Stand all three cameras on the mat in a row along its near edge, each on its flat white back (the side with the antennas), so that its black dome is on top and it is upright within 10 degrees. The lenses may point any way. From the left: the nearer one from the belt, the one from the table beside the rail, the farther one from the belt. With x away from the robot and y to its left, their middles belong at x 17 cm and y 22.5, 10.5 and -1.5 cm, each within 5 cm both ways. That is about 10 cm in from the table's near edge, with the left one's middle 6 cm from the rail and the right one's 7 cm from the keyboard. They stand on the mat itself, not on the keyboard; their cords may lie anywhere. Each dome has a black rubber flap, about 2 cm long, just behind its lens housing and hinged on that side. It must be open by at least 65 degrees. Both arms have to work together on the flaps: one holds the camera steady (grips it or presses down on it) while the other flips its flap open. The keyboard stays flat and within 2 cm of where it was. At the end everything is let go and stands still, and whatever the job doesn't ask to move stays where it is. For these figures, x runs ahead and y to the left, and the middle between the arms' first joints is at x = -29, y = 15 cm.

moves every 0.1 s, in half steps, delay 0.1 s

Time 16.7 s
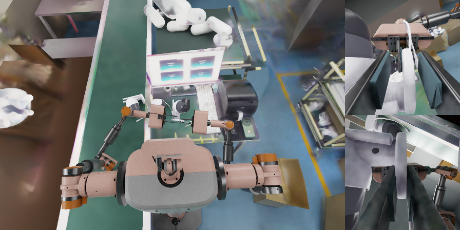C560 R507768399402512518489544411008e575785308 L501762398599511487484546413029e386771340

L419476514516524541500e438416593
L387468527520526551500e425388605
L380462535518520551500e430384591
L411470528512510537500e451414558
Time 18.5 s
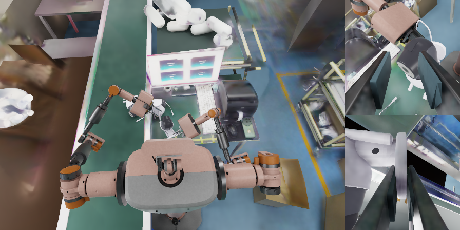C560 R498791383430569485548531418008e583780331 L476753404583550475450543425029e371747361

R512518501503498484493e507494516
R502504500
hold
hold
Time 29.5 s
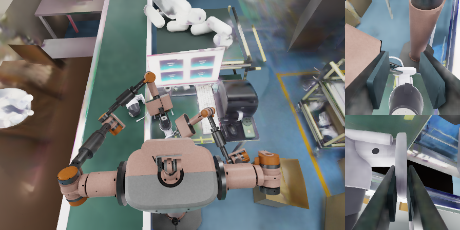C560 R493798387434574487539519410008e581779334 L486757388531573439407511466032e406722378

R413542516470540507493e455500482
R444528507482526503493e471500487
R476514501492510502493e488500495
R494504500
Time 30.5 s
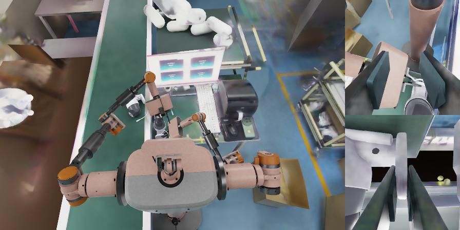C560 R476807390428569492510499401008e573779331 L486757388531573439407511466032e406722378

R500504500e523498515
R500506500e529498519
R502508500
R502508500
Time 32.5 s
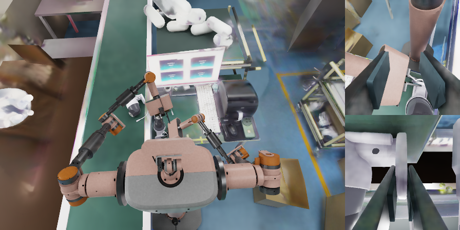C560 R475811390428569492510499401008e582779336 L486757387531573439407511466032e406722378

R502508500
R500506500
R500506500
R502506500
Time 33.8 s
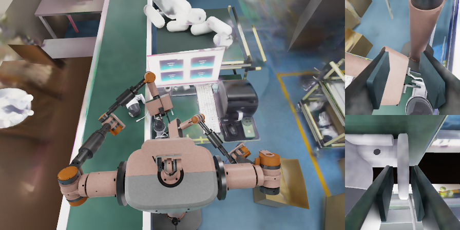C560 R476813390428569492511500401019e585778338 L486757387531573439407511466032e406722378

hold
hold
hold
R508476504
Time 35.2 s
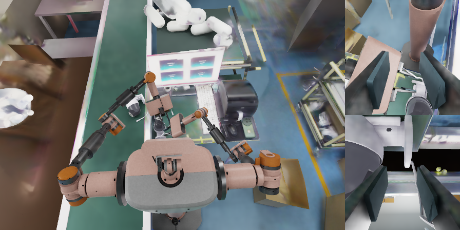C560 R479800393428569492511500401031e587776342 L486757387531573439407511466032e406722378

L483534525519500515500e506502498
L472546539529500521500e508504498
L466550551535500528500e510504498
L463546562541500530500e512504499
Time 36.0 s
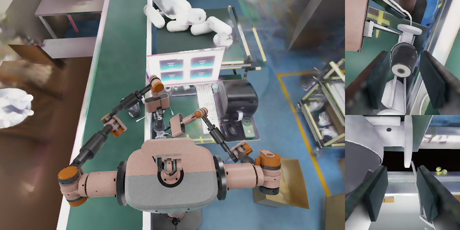C560 R479800393428569492511500401031e587776342 L474772407504597476406496466032e409724377

L475494557535498518500e508506496
L482492543525500513500e506504498
L491494526516498509500e504502498
L498496510506500502500e502500500
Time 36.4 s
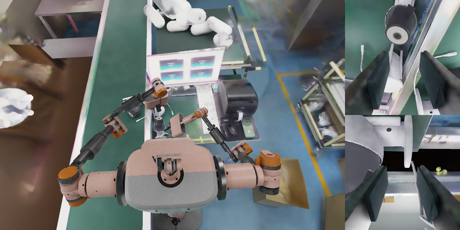C560 R479800393428569492511500401031e587776342 L468771419491600501408492463032e411725377

hold
hold
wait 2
L496502504502500502500e500502500
L489510514508498504500e498510496
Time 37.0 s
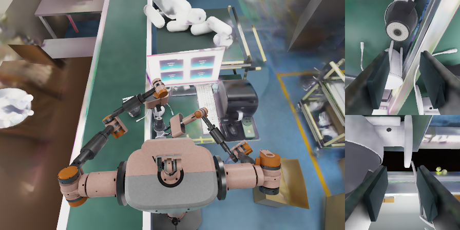C560 R479800393428569492511500401031e587776342 L468771420490599503408492463032e411725377

L481518523514496509500e496518494
L470524533519494513500e496526490
L462526542527494515500e495534486
L458526546531494517500e491542484
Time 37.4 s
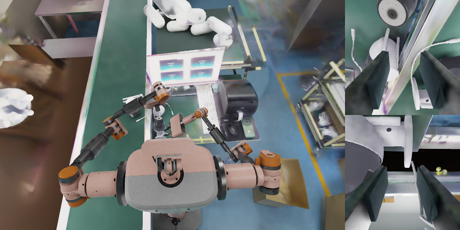C560 R479800393428569492511500401031e587776342 L463774426483597514409490459032e411729375

L456522546533494518500e493544480
L456516546535494518500e491546478
L460508542537496518500e491546476
L464502534537498518500e493544476
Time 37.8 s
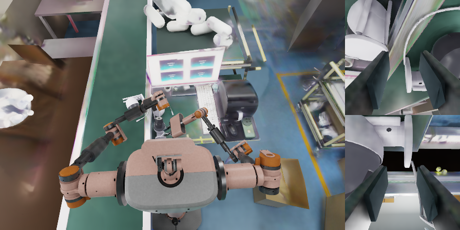C560 R479800393428569492511500401031e587776342 L454777436469588537413489452032e409738371

L471496527535498516500e493542476
L475490521533498516500e495538476
L481486515529500513500e495534478
L486488509524500509500e495528480
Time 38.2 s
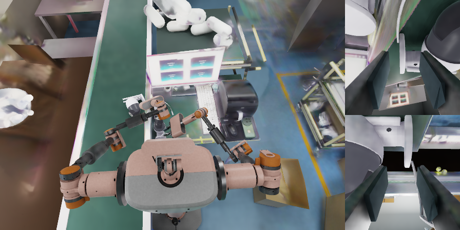C560 R479800393428569492511500401031e587776342 L449776441460574554415492449032e408745367

L492490506518500507500e497522486
L496494504510500504500e498512492
Le498506496
hold
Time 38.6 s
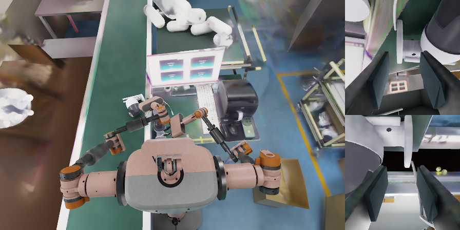C560 R479800393428569492511500401031e587776342 L447774443456564563415494448032e407750364

hold
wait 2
L493522522500502500500e486500501
L475562557500506498500e464500502
L463572564500506498500e458500502
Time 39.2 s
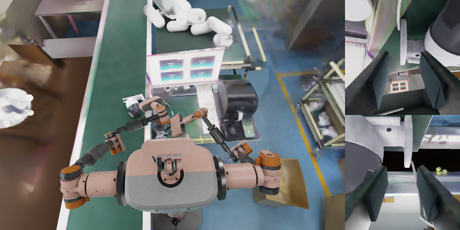C560 R479800393428569492511500401031e587776342 L446777446458564565414495450032e406750364

L472540533e474500501
L488512507
hold
hold
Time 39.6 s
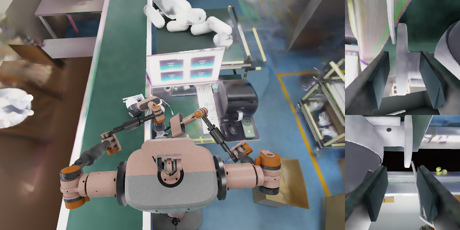C560 R479800393428569492511500401031e587776342 L441785452459564565413495451032e401750364

hold
L500500500500500500468
L500500500500500500468
L500500500500500500487
L500500500500500500493
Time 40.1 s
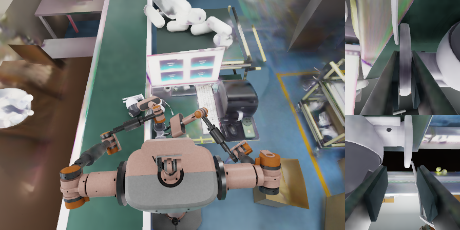C560 R479800393428569492511500401031e587776342 L442785452460564565413495451009e401750364

L500500500500500500493
L500500500500500500493
L510464506
L517428515
L523406521e544476512
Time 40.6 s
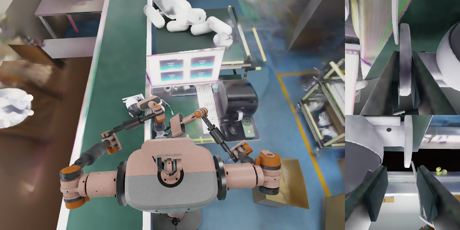C560 R479800393428569492511500401031e587776342 L443781452459565564413495450009e403748365

L525404521e548478510
L518446511
L508480504
hold
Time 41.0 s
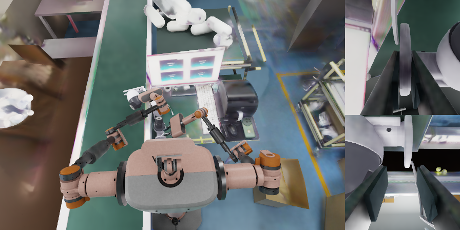C560 R479800393428569492511500401031e587776342 L447766456460564566413496451009e409744368

hold
L504500502498502496493e498496502
L518500505497500488493e498488508
L534498508495500476493e497476516
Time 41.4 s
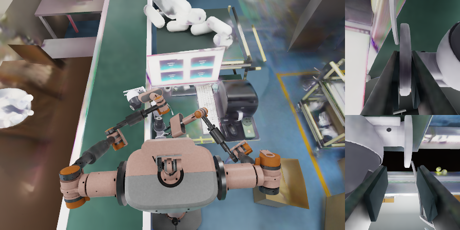C560 R479800393428569492511500401031e587776342 L448768455461566564413497451009e409743368

L554494508492500464493e495466522
L570488505488498455493e497456526
L584476500486498451493e497448528
L592466492484496447493e495444528
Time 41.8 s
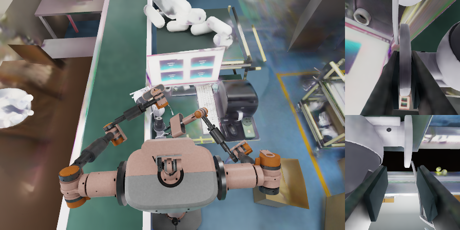C560 R479800393428569492511500401031e587776342 L457767456477577560415514449009e409737371

L597456484482496445493e495442526
L595448478480496449493e495442524
L589444472480496453493e497446520
L575446471482494461493e497454516
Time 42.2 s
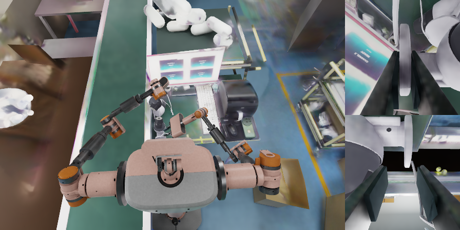C560 R479800393428569492511500401031e587776342 L480758452510588547429539442009e408725377

L559454475485496471493e497464512
L535470484493498484493e498478508
L514486495498500492493e498492502
L504496500
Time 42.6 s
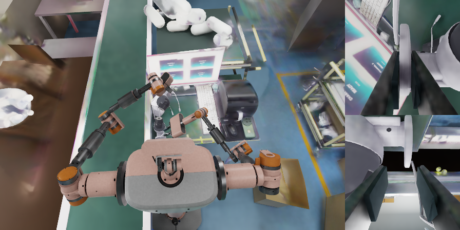C560 R479800393428569492511500401031e587776342 L490751448525588540437546437009e407719379

hold
hold
hold
hold
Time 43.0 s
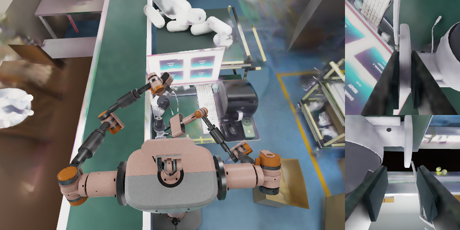C560 R479800393428569492511500401031e587776342 L490751448526588540438547437009e407719379

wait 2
R502496504506498498500e502498504
R507486518524492491500e503492514
R516470537549484482500e507486526
R523446557571478477500e512478539
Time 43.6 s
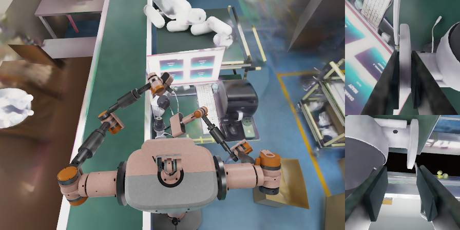C560 R480800394430571495513506401031e587775343 L490751448526588540438547437009e407719379

R529422569585476472500e516472545
R533396576596476468500e516466551
R533372574600478466500e516462553
R531356563598482468500e516460551
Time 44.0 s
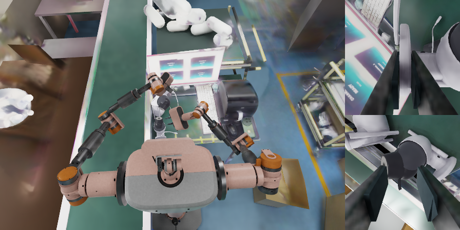C560 R487782409445576535538560429031e590769353 L490751448526588540438547437009e407719379

R528350547589486470500e514462547
R525362531575490475500e512466539
R517386517559492485500e511474529
R512428507534496492500e509484516
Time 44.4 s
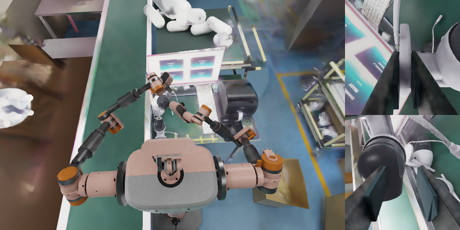C560 R493753419454555570557579476031e593762361 L490750448526588540438547438009e407719379

R506472500512500497500e504492508
R500494498
hold
hold
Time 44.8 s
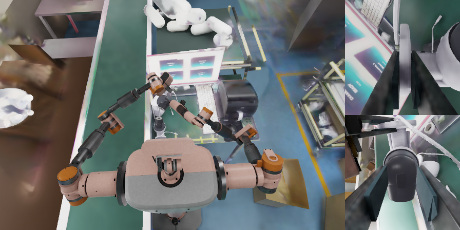C560 R494747419455549575559579485031e594760363 L489751448526588540438547437009e407719379

hold
R500500502502500500492
R498502504502498500492
R496502502
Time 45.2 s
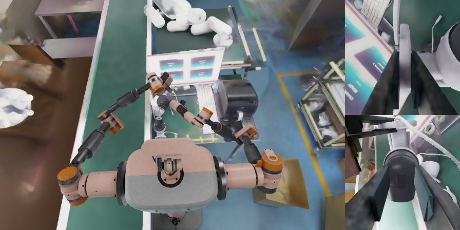C560 R494747419454548575559579485025e593761363 L489751448526588540438547437009e407719379

R496502502e489512487
R496502502e487514485
R496504502
R498504504
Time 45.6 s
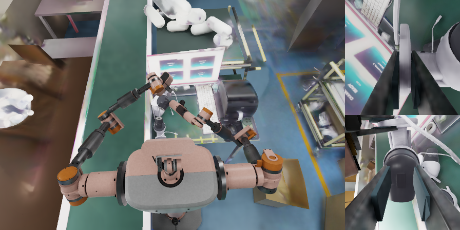C560 R493748419454548575560579486024e593762361 L489751448526588540438547437009e407719379

R498502504
R496502504
R496502504502500500500e492510490
R496502504e491510488
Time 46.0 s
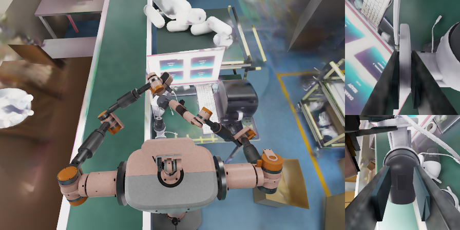C560 R493748420454548575560579486024e592762361 L489751448526588540438547437009e407719379

R496504502
R498502502
R498502502
R496502504
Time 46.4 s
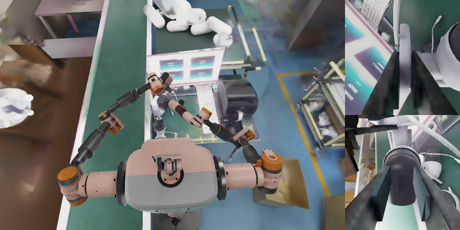C560 R492749420454548575559579486024e591764360 L489751448526588540438547437009e407719379

R496502504
R498504502
R498504502
R496502504
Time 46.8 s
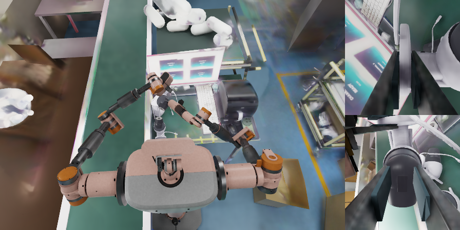C560 R491749421454547575559579486024e591764360 L489751448526588540438547437009e407719379

R496502504
R496504502
R496504502
R498502504
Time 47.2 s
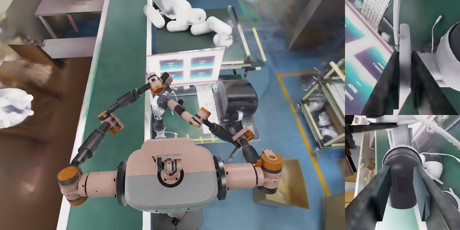C560 R491750422454548575559579486024e590764360 L489751448526588540438547437009e407719379

R498502504
R496504502
R496504502
R496502502
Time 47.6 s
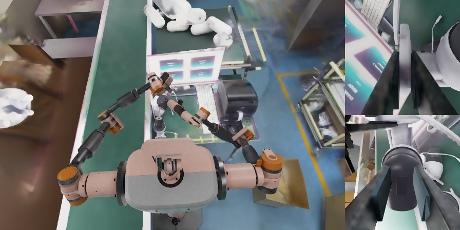C560 R490750422454547575560579486024e590764360 L489751448526588540438547437009e407719379

R496502504
hold
hold
hold
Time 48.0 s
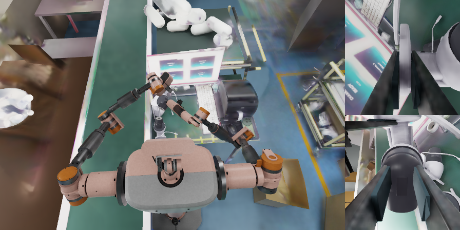C560 R489751422454548575560579486024e590764359 L489751448526588540438547437009e407719379

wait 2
R500500500502500498484
R500500500502500498484
R500500500500500500495
hold
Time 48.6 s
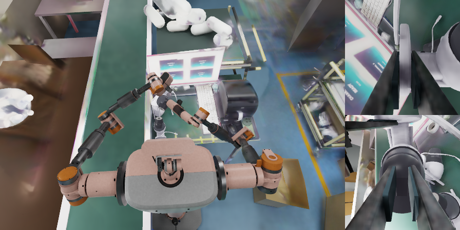C560 R489751423454547575560579487012e590764359 L489751448526588540438547437009e407719379

hold
R500500498500500500504
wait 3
R508496502506508498500
R514492505512516497500
R514490505516520497500
R512490505516520497500
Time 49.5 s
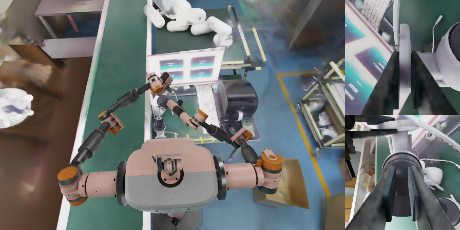C560 R491750423461543581560579487012e588764359 L490750448526588540438547437009e407719379

R508494504512516497500
R506496502508510498500
R504496502508508498500
R504496504508508498500
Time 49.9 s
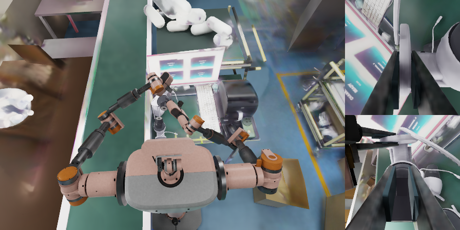C560 R493749424470537588560579487012e584765357 L490750448526588540438547437009e407719379

R502498502504506498500
R502498502504506500500
R504498504506508500500
R504498504506508498500e492496504
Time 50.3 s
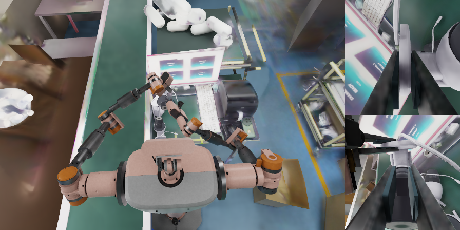C560 R494748425475534591560579487012e583766357 L490750448526588540438547437009e407719379

R502498504506508498500e492496504
R502496504506506498500
R502498502504504498500
R502498504504506498500
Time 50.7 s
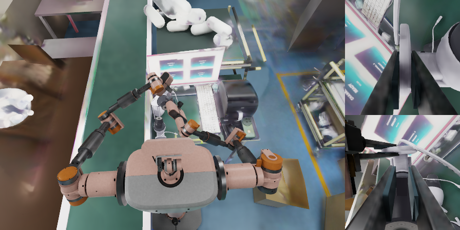C560 R494748425480530593560579487012e581766357 L490750448526588540438547437009e407719379

R502498504506508498500
R502498504506508498500
R502498504506508498500
R502500504506508500500e485512483
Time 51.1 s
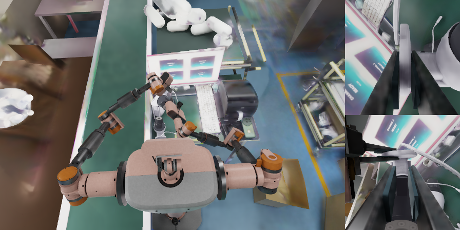C560 R495747426485527595560579487012e579766356 L490750448526588540438547437009e407719379

R502500504504504500500e487512481
hold
hold
hold
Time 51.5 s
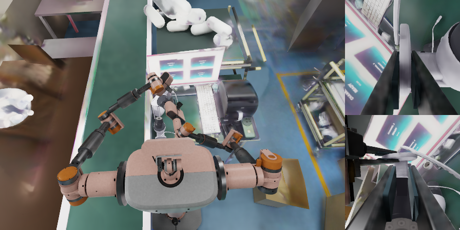C560 R495747427487525596560579487012e577767354 L490750448526588540438547437009e407719379

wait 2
R500500500500502500519
R500500500500502500519
R500500498500500500508
hold
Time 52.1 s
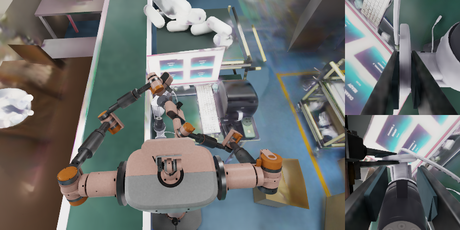C560 R495747427488525596560579487031e577767354 L490751448526588540438547437009e407719379

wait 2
R515464477
R532430455
R521446469
R506482490
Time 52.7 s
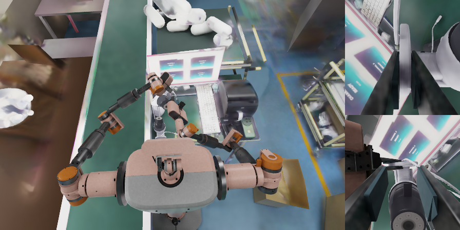C560 R499740422489525596560579487031e576766355 L490751448526588540438547437009e407719379

hold
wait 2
L506512496496498498493e502506498
L529544487487494485493e504524492
L557580477477488469493e505552482
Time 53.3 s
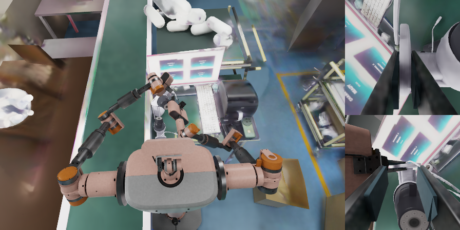C560 R499738421488525596560579487031e576766356 L491752448527588539439547436009e407721378

L576614461466482456493e505574472
L588634450456474450493e508590462
L593638442450468446493e510596452
L591634438446462444493e509598444
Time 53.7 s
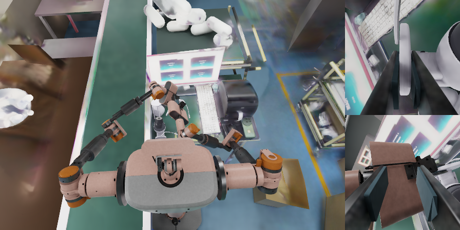C560 R499738421488525596560579487031e576766356 L507775440550583523466544417009e408735372

L581626440444458445493e509594438
L567614445448460454493e511584438
L550598454454462462493e511570442
L536570468463468470493e508552454
